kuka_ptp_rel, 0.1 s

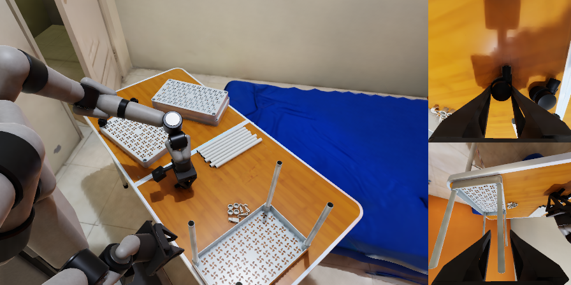R joints -60 110 -123 -145 -123 15 -36, 218 -228 198, 69 -5 -72, 8 100 1, 36. L joints -33 25 -54 -86 -71 -55 -62, 387 30 26, 0 -6 -100, 23 97 -6, 36. Camera 134 -507 860, 40 56 -73, 82 -58 0

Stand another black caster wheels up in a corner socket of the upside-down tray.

R: GRIP(36.3)
L: PTP_REL {A1 -0.09, A2 0.20, A3 -0.01, A4 -0.29, A5 0.38, A6 0.18, A7 -0.22}
L: GRIP(0.0)
